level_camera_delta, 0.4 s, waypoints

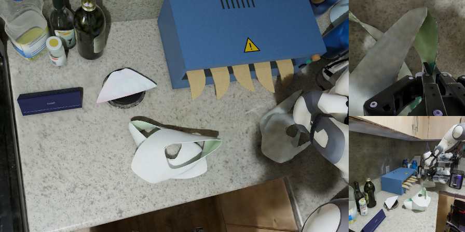R 647 850 224, 28 94 -18, 61 -32 -72, 6. Camera 953, 21 94 28, 98 -22 0

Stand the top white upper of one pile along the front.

R498444500500500500494
